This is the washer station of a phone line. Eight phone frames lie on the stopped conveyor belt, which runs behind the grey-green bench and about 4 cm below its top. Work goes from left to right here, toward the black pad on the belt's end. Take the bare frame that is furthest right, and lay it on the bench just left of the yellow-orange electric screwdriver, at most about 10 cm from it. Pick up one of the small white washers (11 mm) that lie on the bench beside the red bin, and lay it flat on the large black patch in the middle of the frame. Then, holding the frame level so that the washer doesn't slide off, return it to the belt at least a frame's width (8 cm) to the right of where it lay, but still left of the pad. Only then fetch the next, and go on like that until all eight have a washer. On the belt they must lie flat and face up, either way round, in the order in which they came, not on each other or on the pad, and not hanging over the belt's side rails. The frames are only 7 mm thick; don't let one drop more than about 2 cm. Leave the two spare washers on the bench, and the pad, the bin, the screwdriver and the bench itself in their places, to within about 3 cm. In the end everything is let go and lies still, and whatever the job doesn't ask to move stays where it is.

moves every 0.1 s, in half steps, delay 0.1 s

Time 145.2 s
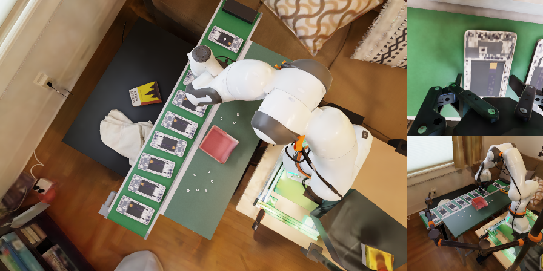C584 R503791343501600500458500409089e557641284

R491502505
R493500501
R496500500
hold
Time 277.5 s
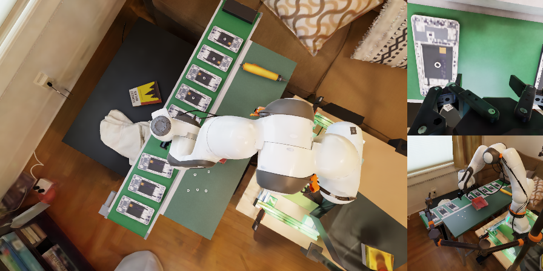C584 R468782278499600501460500408089e551636257

R476482447497496497500
R470486440500494496500
R467490437500494496500
R461490427500492496500
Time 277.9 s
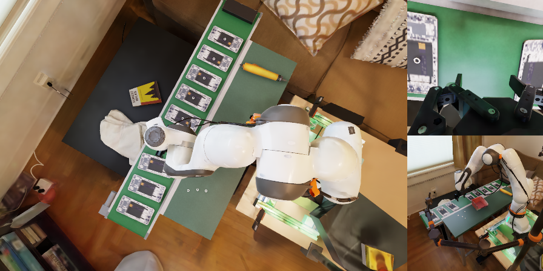C584 R463781269499600501463500407089e550637254

R470490445497494497500
R469492442497494497500
R467494441497494497500
R462496434500494496500
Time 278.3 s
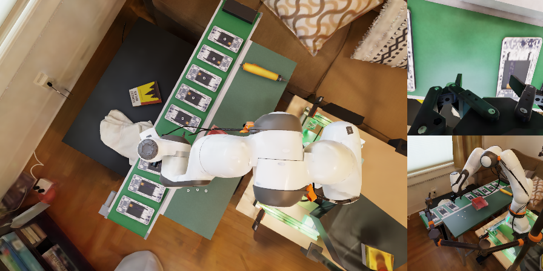C584 R457781258499600500466500406089e547640249

R469494447
R472504450
R476510461499496497500
R479512469
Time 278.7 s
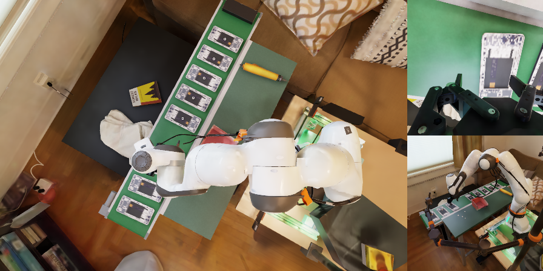C584 R453783249499600501468500405089e545643246

R481512474
R484508477499498497500
R485502480
R488498483499498497500
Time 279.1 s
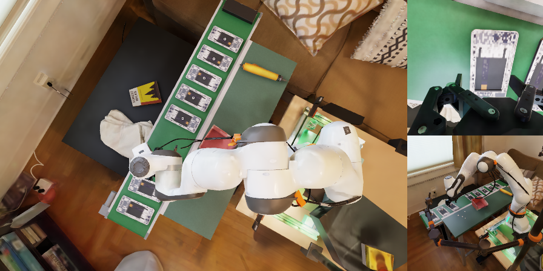C584 R450787244499600501470500405089e543647244

R492498490
R495500496
R500498500
R499498502
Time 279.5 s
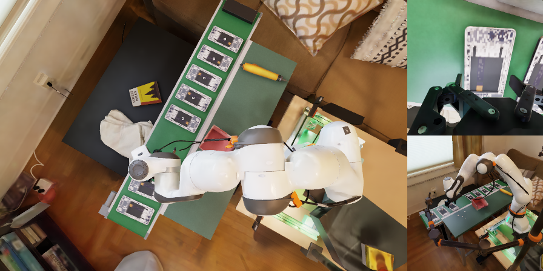C584 R449789243499600501470500405089e541649243

R499496502
R499492502
R499488502
R499486502
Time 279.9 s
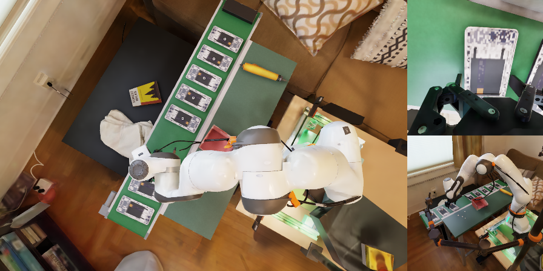C584 R449791243499600501470501405089e541650243

R499484502
R499484502
R499486502
R504488502
R505490502
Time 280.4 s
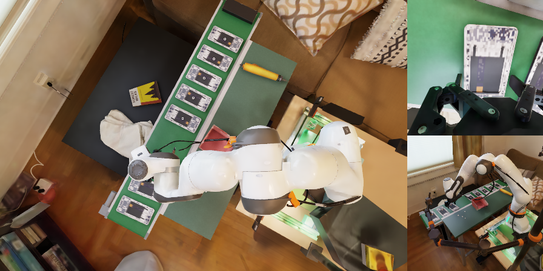C584 R448790243499600501470501405089e541650243

R506490501
R504492500
R504494500
R505498498
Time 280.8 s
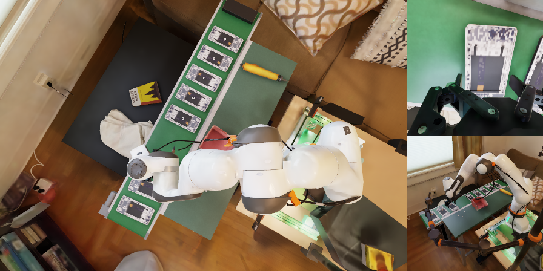C584 R448789243500600500470500405089e541650244

R505500498
R504502500
R504502500
R504502500
R504500502
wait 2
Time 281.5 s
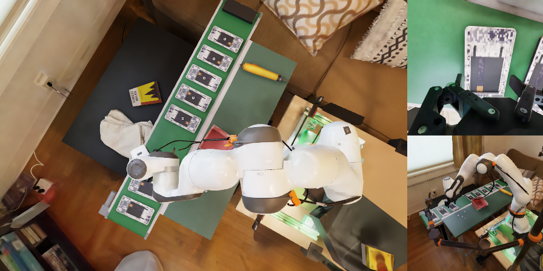C584 R449789243500600500470500405089e541650244

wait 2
R500504500
R500508500
R500514500
R498516499
R496514500
R494512499
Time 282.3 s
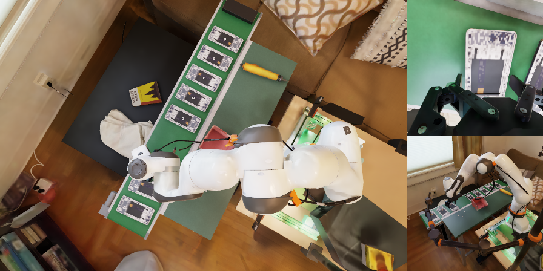C584 R450789243501600500470501405089e541649244

R492512499
R491512500
R491512500
R492510499
R494508499
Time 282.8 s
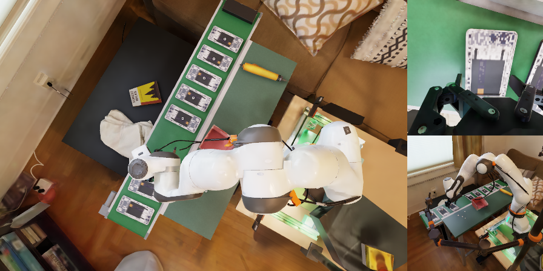C584 R450790243500600500470500405089e541650244

R494504499
R494502499
R494498499
R494498499
